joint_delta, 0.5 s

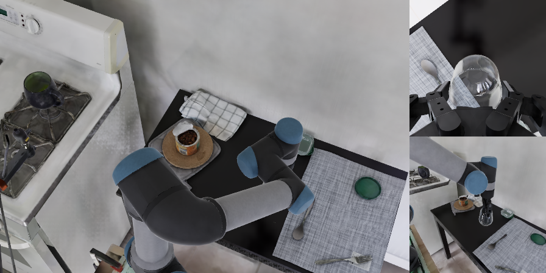R joints -207 -85 118 -123 -90 183, 473 -88 164, 0 0 -100, 50 87 0, 72. Camera -324 -236 1615, 49 25 -84, 45 -89 0

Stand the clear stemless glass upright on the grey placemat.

R381654350496500478460
